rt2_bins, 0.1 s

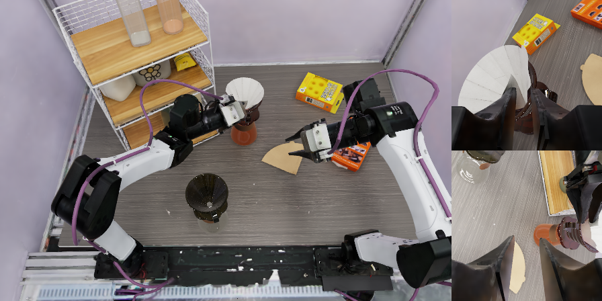R 212 -124 288, 1 89 -45, 82 25 51, 30. L 372 -14 229, 49 -87 -11, -78 -38 -49, 16. Camera -179 6 958, 50 3 -87, -1 -100 -4

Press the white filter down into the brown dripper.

0 127 127 130 131 141 122 165 124 133 131 128 128 128 207
